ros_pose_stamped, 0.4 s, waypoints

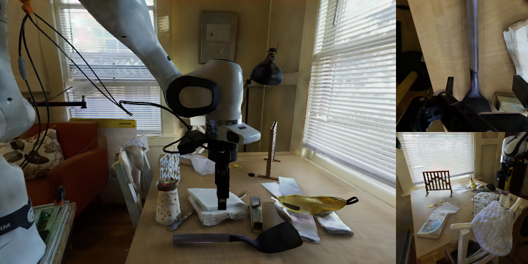R 496 -123 140, 0 -1 -100, 47 88 -1, 74. Camera 250 -526 424, 39 89 -21, 92 -40 1
pose: {position: {x: 0.4962, y: -0.1230, z: 0.1397}, orientation: {x: 0.241, y: 0.971, z: -0.004, w: 0.003}}
gripper: {position: 0.0742}

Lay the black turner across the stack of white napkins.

pose: {position: {x: 0.5038, y: -0.1297, z: 0.1326}, orientation: {x: 0.228, y: 0.974, z: -0.004, w: 0.003}}
gripper: {position: 0.0745}
